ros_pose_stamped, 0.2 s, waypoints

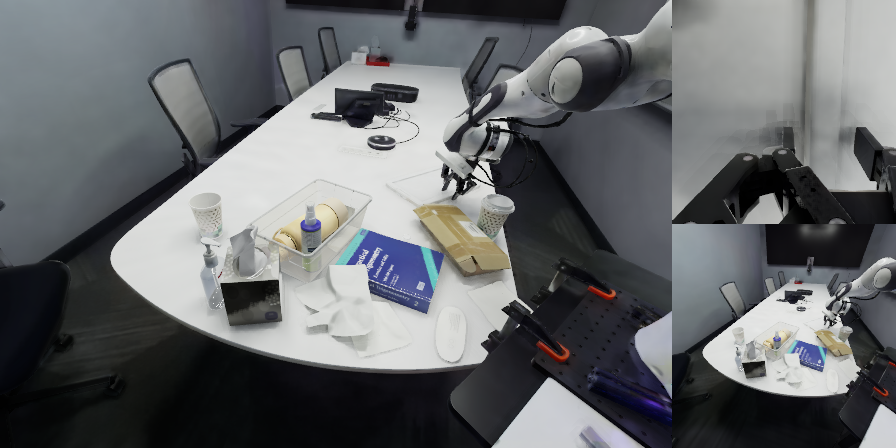R 653 -415 21, 20 -3 -98, 97 -14 21, 48. Camera 131 572 597, 62 -53 -58, -63 -78 4
pose: {position: {x: 0.6533, y: -0.4149, z: 0.0215}, orientation: {x: 0.752, y: 0.650, z: 0.067, w: 0.080}}
gripper: {position: 0.0484}

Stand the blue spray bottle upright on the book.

pose: {position: {x: 0.6521, y: -0.4019, z: 0.0706}, orientation: {x: 0.748, y: 0.655, z: 0.068, w: 0.079}}
gripper: {position: 0.0599}
